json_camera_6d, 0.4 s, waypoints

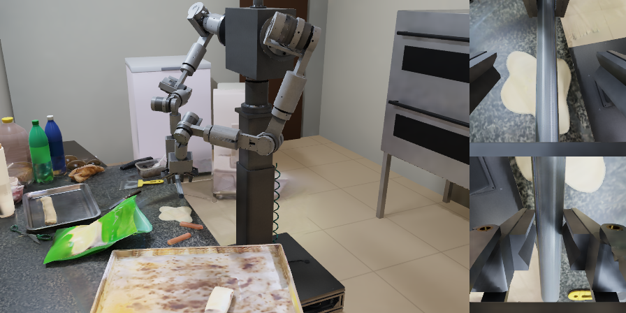R -253 99 1939, -3 89 46, -98 7 -19, 23. L -232 102 1838, -13 50 86, 98 -7 19, 74. Base. Camera 890, 0 -94 -34
{"right": {"position": [-0.253, 0.099, 1.939], "rotation": [0.204, 0.453, -0.868, -0.979, 0.071, -0.193], "gripper": 0.023}, "left": {"position": [-0.232, 0.102, 1.838], "rotation": [-0.157, -0.862, 0.481, 0.979, -0.071, 0.193], "gripper": 0.074}, "base": [0.000, 0.000, 0.000]}

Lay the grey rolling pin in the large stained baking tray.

{"right": {"position": [-0.253, 0.099, 1.939], "rotation": [0.203, 0.453, -0.868, -0.979, 0.070, -0.192], "gripper": 0.000}, "left": {"position": [-0.233, 0.111, 1.859], "rotation": [-0.164, -0.860, 0.483, 0.977, -0.075, 0.198], "gripper": 0.049}, "base": [0.000, 0.000, 0.000]}
